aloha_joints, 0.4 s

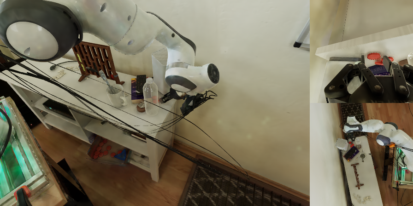R joints -35 76 11 -62 28 115 -134, 635 -178 16, 4 67 -74, -100 6 0, 49. Camera 182 -577 570, 50 52 -70, 69 -72 -4
[-0.611, 1.329, 0.188, -1.083, 0.493, 2.003, -2.331, 0.55]

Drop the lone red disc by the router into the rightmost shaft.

[-0.605, 1.336, 0.186, -1.070, 0.488, 2.003, -2.330, 0.55]
